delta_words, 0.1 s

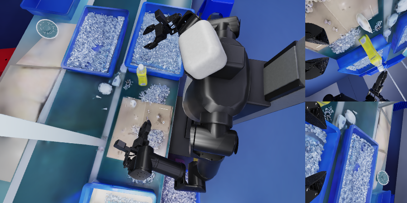R -66 828 667, -82 57 -3, -6 -3 100, 92. L -35 898 160, 22 36 91, 55 -81 19, 27. Camera 1047, 0 95 30, 100 0 0

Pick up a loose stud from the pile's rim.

L left 1 up 6 near 13 tipaway 4 ccw 3 tipright 5 open 1
